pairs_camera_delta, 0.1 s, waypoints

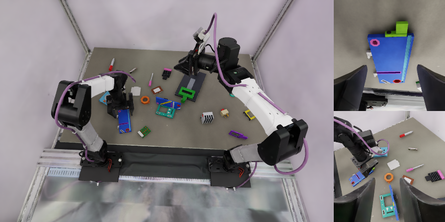R 51 -194 710, -88 -33 35, 48 -67 57, 40. L -238 17 945, -1 48 88, 98 -16 10, 83. Camera 869, 2 -49 -87

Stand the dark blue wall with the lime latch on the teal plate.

R: position x=+0 y=+0 z=+0 rotation rx=-0.3 ry=+0.1 rz=-0.6 grip=+1 | L: position x=-1 y=+13 z=+14 rotation rx=-1.5 ry=-0.7 rz=+0.0 grip=+1
